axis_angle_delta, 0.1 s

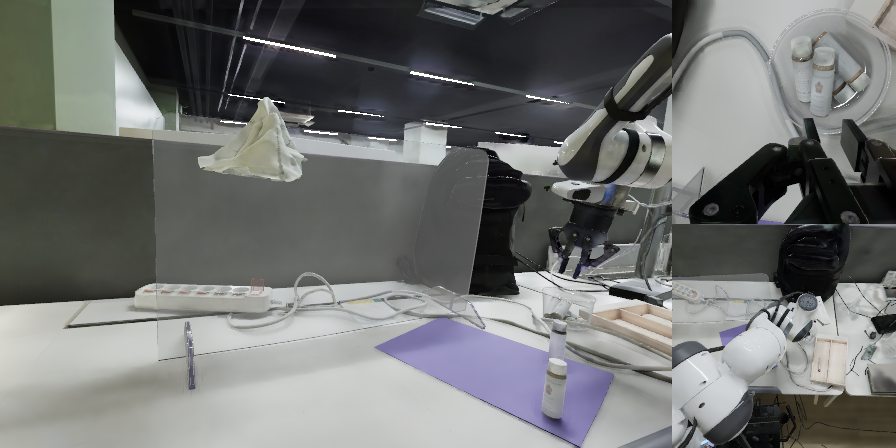R 536 -487 138, 26 -5 -96, -92 -31 -23, 25. Camera 47 317 297, 92 -39 -10, -38 -92 5

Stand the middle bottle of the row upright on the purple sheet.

position: 0.4 -1.5 -2.3; rotation: -0.89 0.14 0.42 2.3; gripper: 2.5
